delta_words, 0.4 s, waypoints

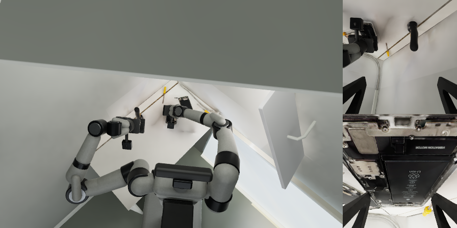R 31 1212 669, 2 88 47, -99 -4 11, 75. L -168 926 443, 10 84 54, -99 4 11, 89. Camera 1245, 2 88 47, 100 -2 0

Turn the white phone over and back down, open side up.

R right 3 down 13 near 1 tipaway 2 tipright 2 close 41 L close 1
